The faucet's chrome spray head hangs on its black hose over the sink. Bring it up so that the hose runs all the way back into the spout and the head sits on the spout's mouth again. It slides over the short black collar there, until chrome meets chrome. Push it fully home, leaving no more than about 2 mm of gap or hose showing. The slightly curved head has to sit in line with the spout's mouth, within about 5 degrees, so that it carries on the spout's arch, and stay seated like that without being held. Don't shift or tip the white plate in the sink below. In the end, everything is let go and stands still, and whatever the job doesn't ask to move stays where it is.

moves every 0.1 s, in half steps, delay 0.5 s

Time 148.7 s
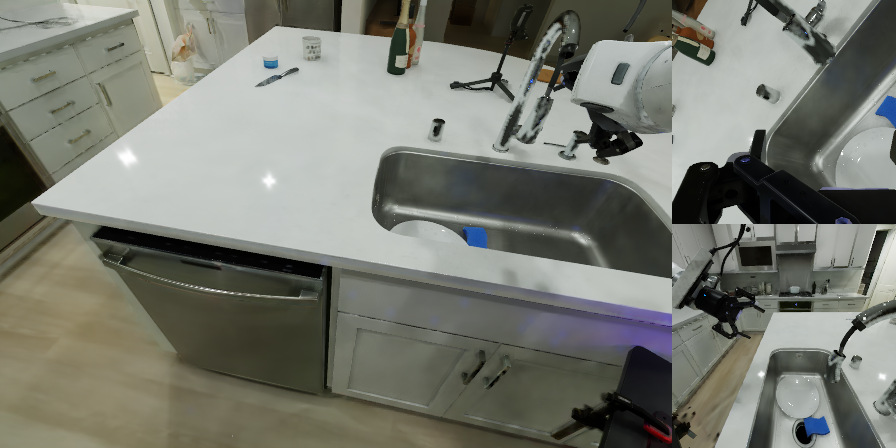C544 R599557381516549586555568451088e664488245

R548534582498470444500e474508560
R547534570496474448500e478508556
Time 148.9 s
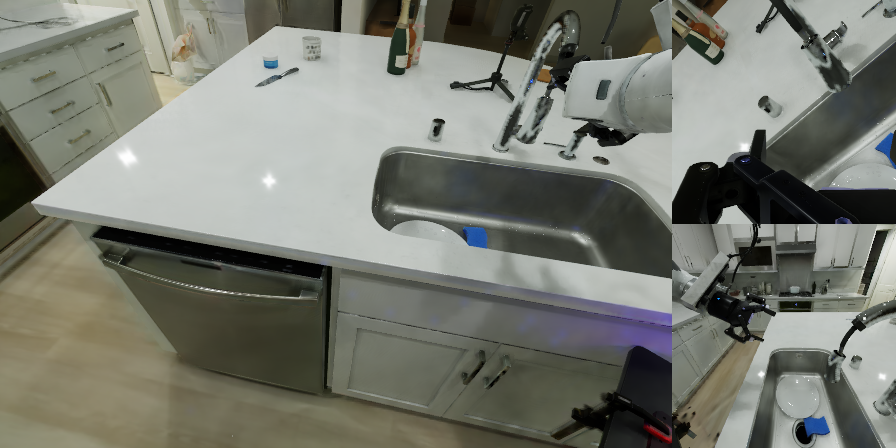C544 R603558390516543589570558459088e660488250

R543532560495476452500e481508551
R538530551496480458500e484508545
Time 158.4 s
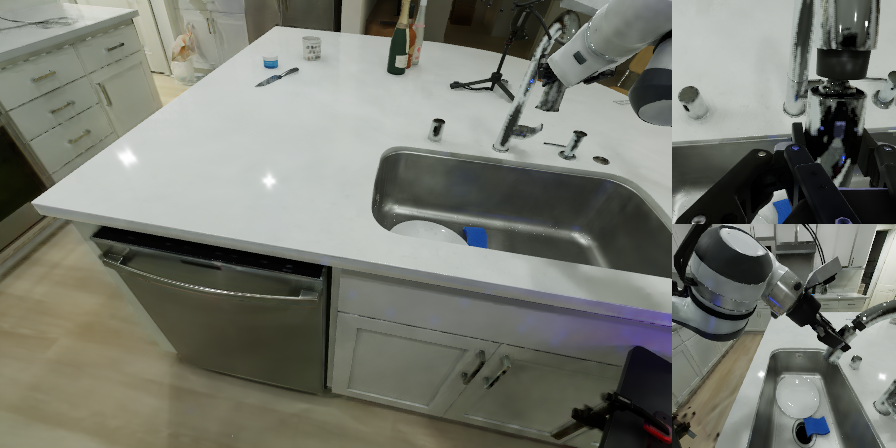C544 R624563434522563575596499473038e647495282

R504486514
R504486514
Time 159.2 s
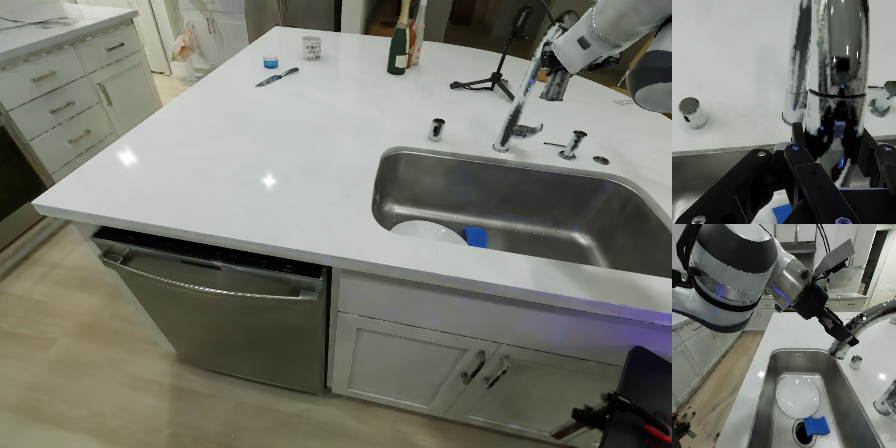C544 R625558437523563574596498472038e647495282

R501490510
R501490510
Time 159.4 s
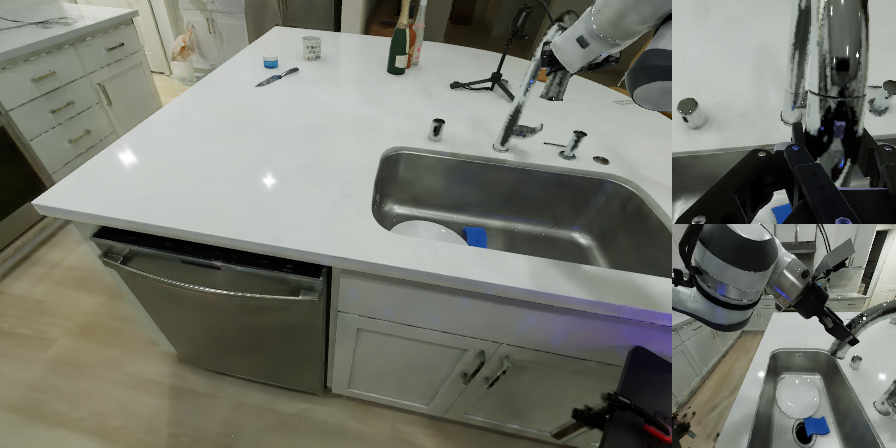C544 R625558437523563574596498472038e647495283

R501490510
R501490510
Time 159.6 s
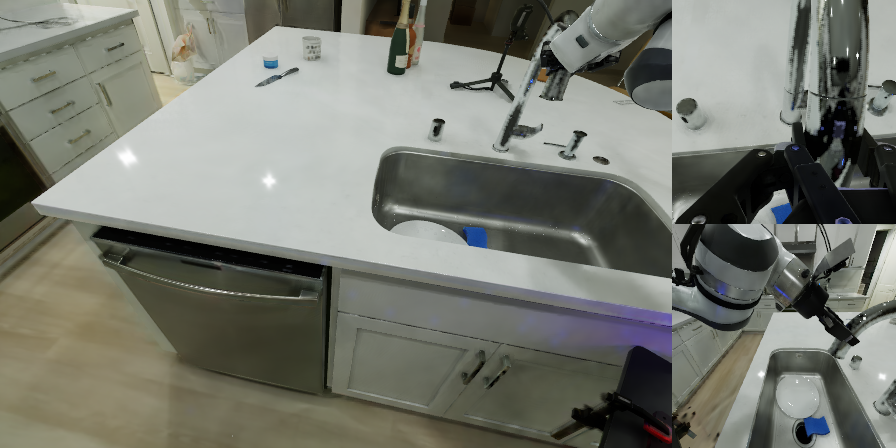C544 R625558437524563574596498471038e647495283

R501490510
R501490510
R501492510502500502540
R501494508502500502540
R501494508502500502540
R499522494498500500540
R493546477494500501532
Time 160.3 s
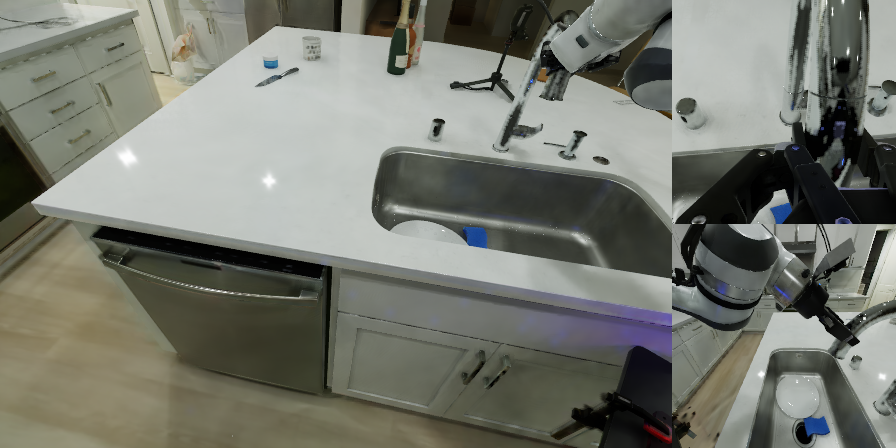C544 R625558437524563574596498471038e647495283

R489552467492500501522
R481526436492500501512
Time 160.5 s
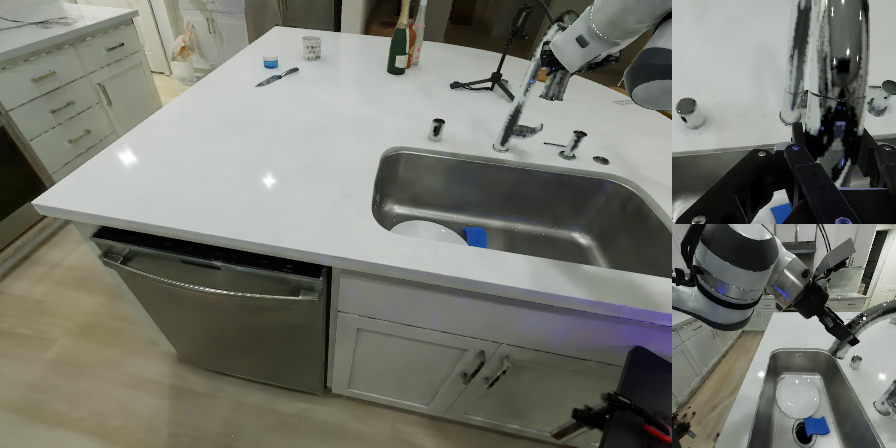C544 R625557438524562574596498471043e647495283

R472502407492500501500
R465476374492500501500
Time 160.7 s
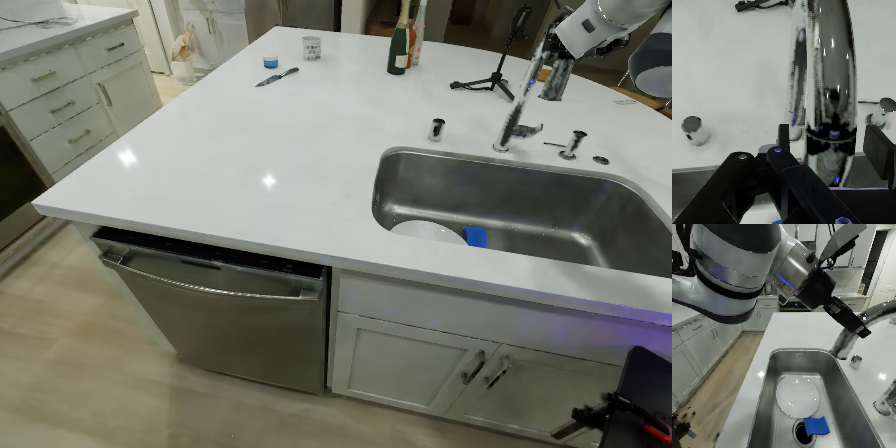C544 R626551440524560576596499471062e647495283

R465460343490502499500
R478488362488502500500
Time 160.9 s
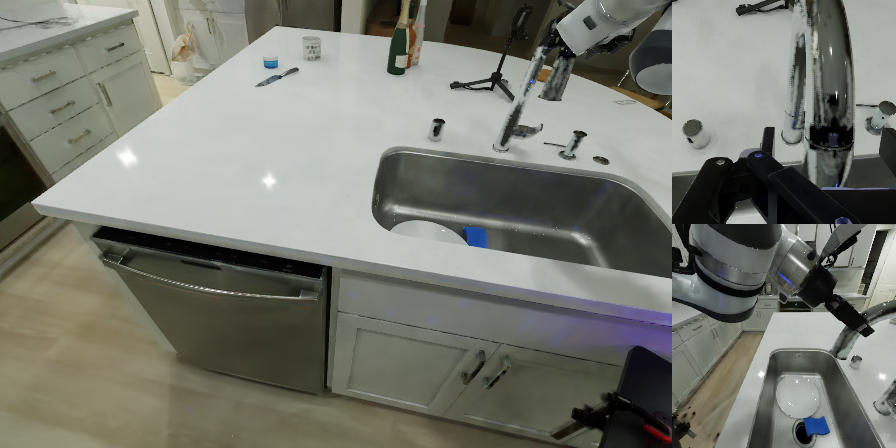C544 R626550440524560577596499471077e647495283

R490520390488502500500
R503554421486500502500
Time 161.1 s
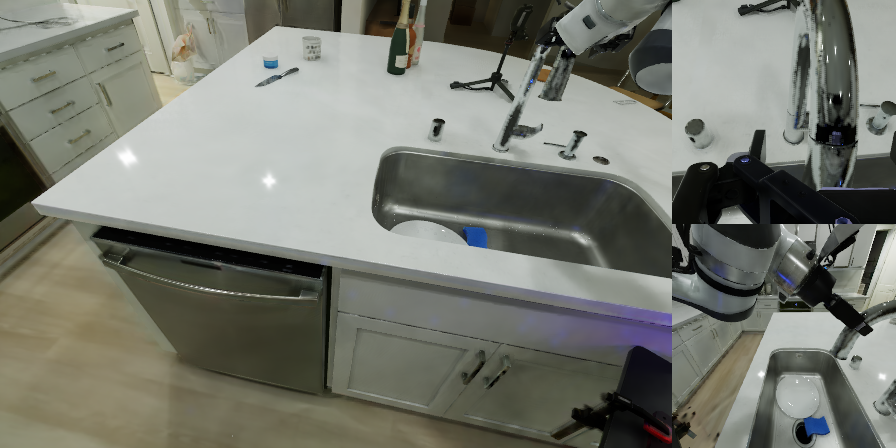C544 R625550440523560577596499472089e647495283

R506572445486502502500
R503576453486502502500
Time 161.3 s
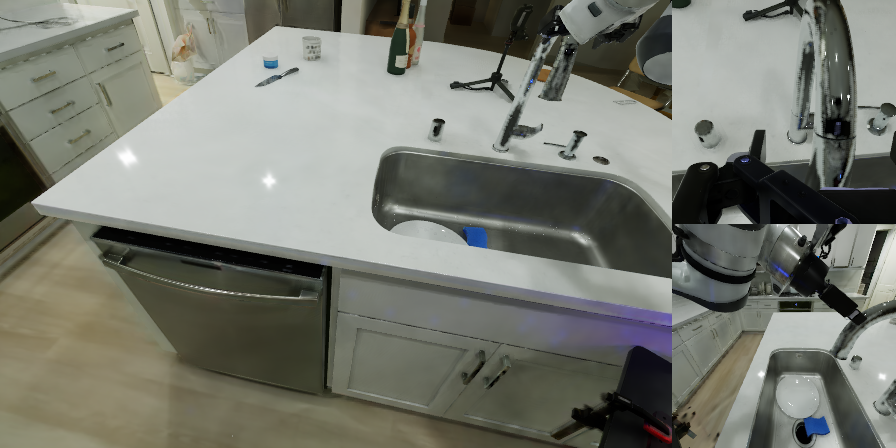C544 R621543435523559578596500472089e648493278

R504570457488502502500
R502562459490502501500
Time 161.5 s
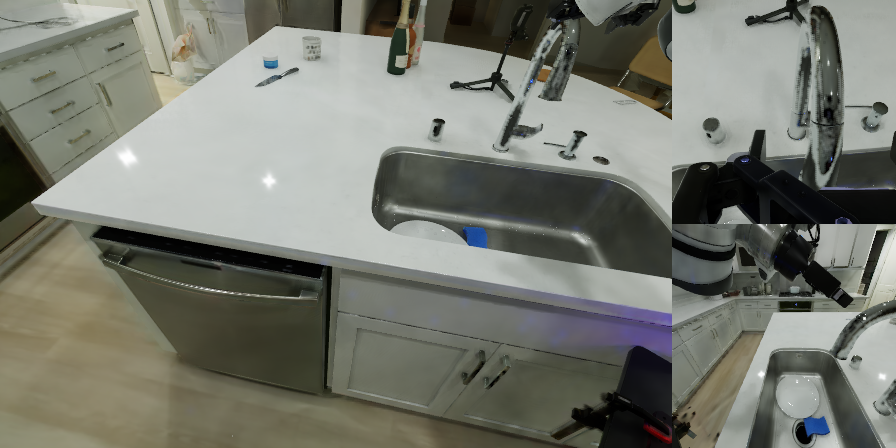C544 R619535428523558578596499472089e650491272

R501550465492502501500
R502540473494502501500
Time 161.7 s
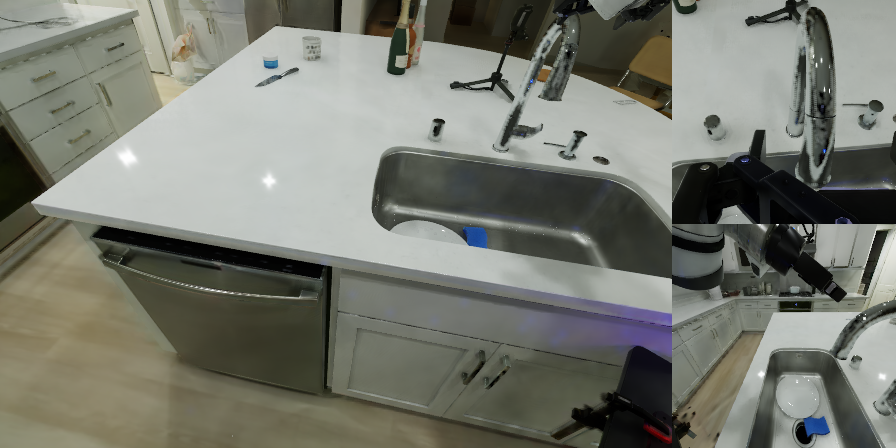C544 R619534426523558578596499472089e651490269

R502528484
R503514493
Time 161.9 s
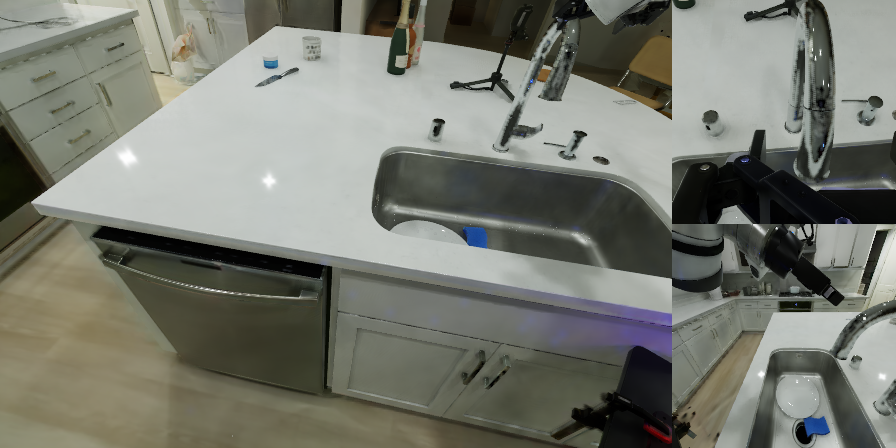C544 R619535425523559578596499472089e651490269

R502504500
R501498504
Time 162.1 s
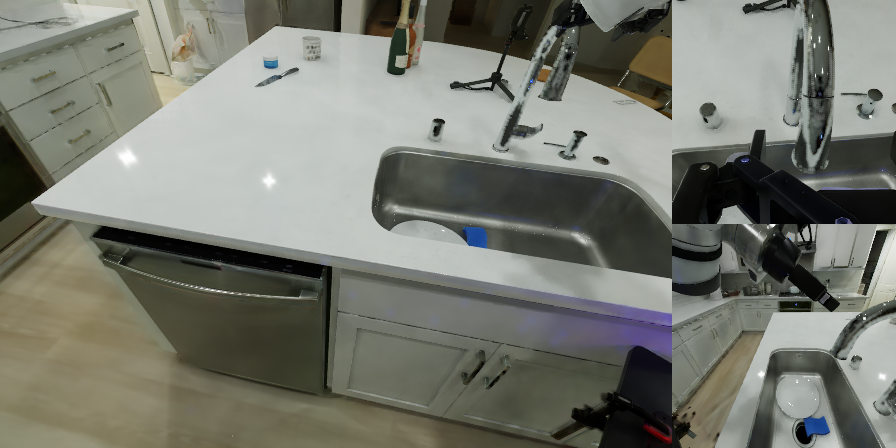C544 R619538423523560576596498472089e652490268

R499496506
R499496506
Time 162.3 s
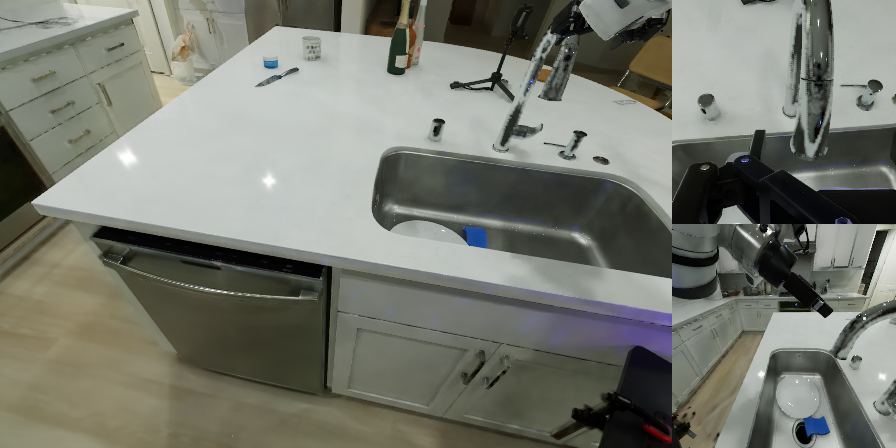C544 R619542420523562575596498472089e652489266

R499496506
R499496506
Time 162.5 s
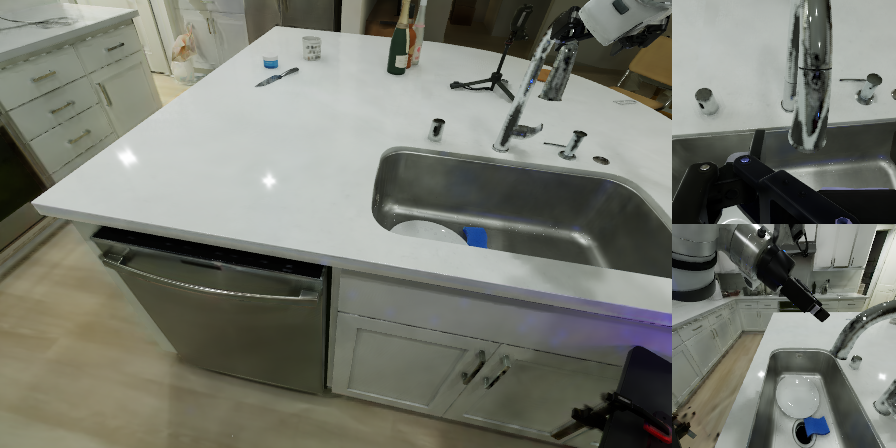C544 R619543419523563574596498472089e652489266

R499496506
R499496506
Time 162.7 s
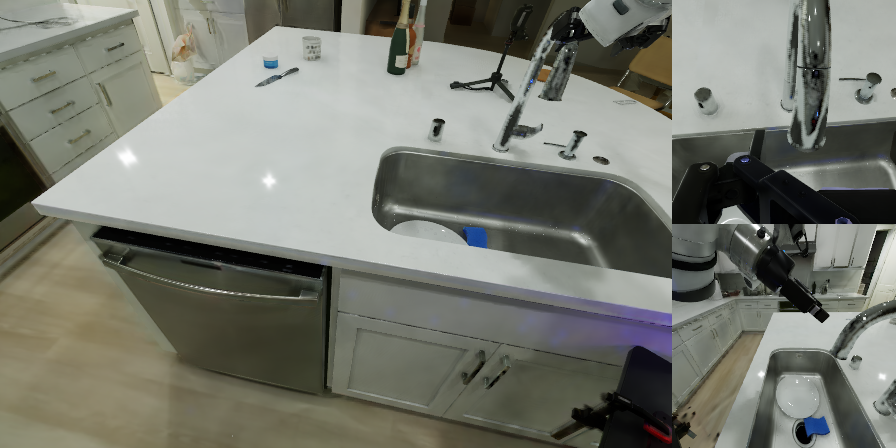C544 R619543419523563574596498471089e652489266

R499496506
R499498506
R499500504
R499502504
R499502504
R499502504
R499502504
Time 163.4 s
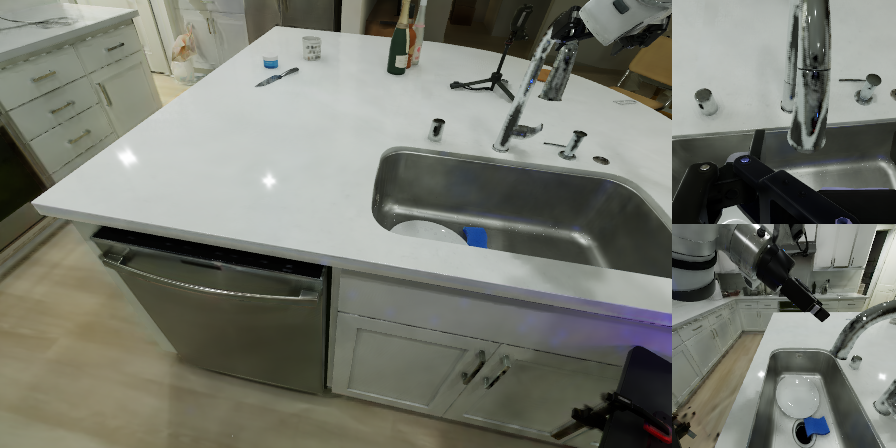C544 R619543419523562575596498471089e652489266

hold
hold
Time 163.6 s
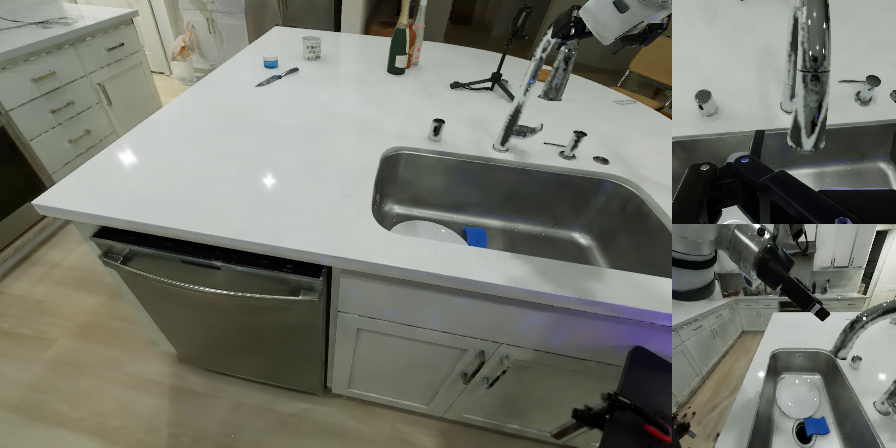C544 R619543419524562575596498471089e652489266

hold
hold
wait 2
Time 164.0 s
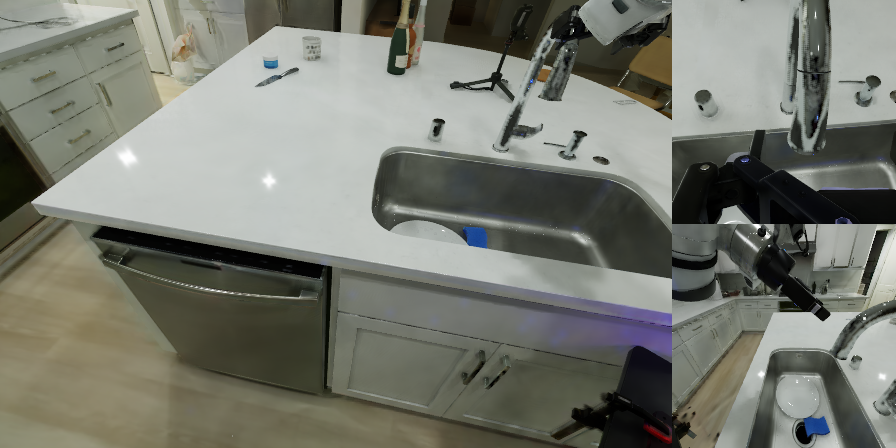C544 R619543420524562575596498471089e652489266

hold
hold
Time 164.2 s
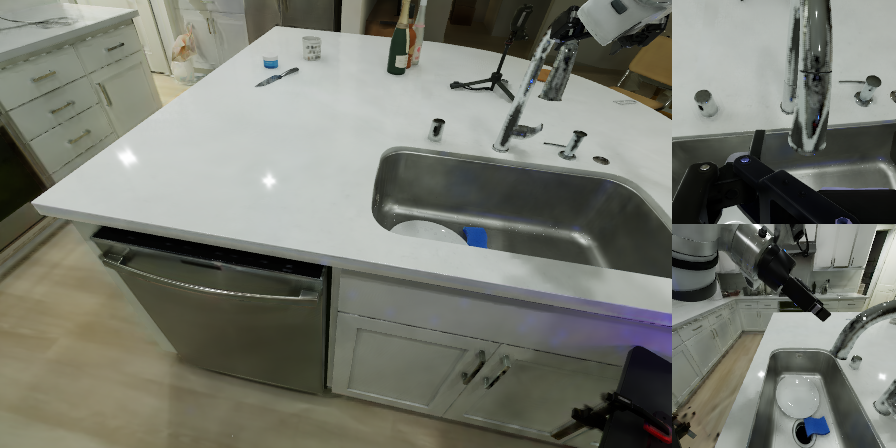C544 R619543420524562575596498471089e652489266

hold
hold
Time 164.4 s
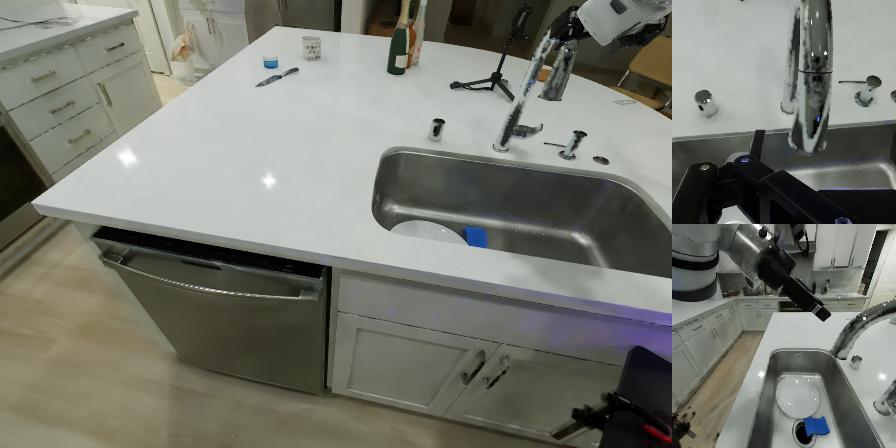C544 R619543420524562575596498471089e652489267

hold
hold
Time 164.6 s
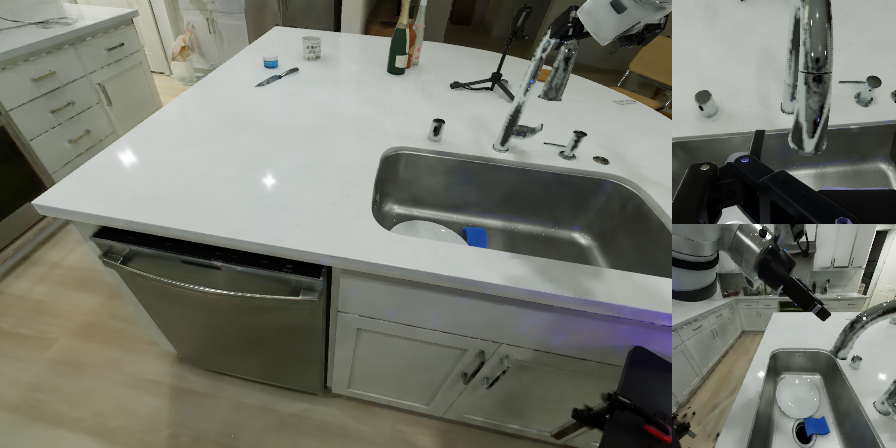C544 R619543420524562575596498471089e652489267

hold
hold
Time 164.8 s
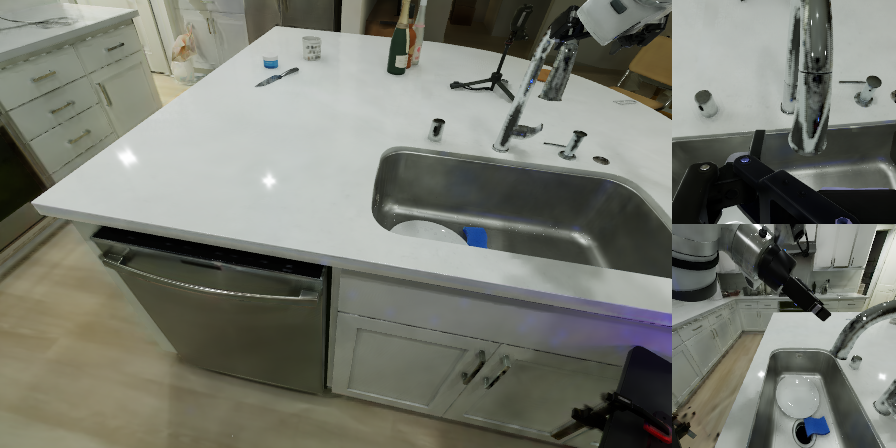C544 R619543420524562575596498471089e652489267

hold
hold
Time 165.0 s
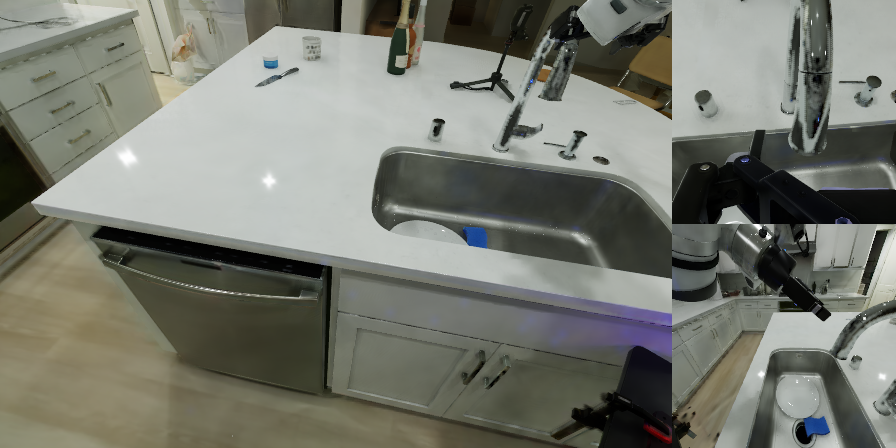C544 R619543420524562575596498471089e652489267

done
